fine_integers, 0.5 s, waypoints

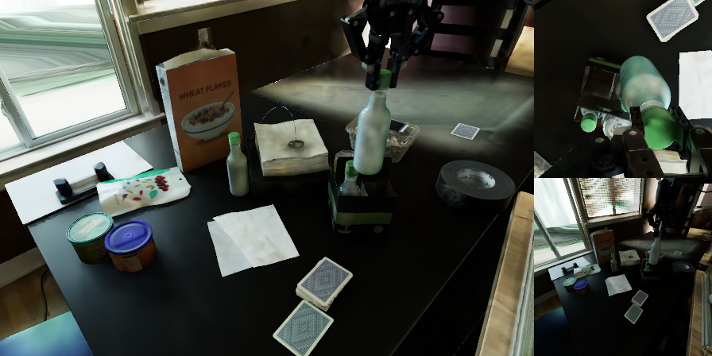R 357 33 356, 1 1 -100, 62 78 1, 26. Camera 198 505 534, 50 -63 -59, -80 -60 -3
35672,3259,35613,10320,29623,137,2609

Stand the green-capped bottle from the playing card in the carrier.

35345,-2746,35253,10729,29582,51,9
